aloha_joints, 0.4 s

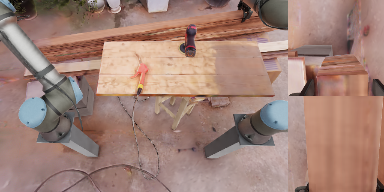R joints -90 -152 -48 -69 91 79, 842 -636 667, 0 -1 -100, -98 -19 0, 78. L joints -44 -132 -92 -47 89 -51, 560 879 642, 0 0 -100, 99 12 0, 88. Camera -267 23 1595, 45 3 -89, 2 -100 -2
[-0.776, -2.302, -1.606, -0.827, 1.559, -0.896, 1.00, -1.578, -2.652, -0.845, -1.210, 1.593, 1.376, 0.89]

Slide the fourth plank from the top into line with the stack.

[-0.804, -2.265, -1.639, -0.832, 1.559, -0.991, 1.00, -1.578, -2.652, -0.844, -1.210, 1.593, 1.377, 0.73]
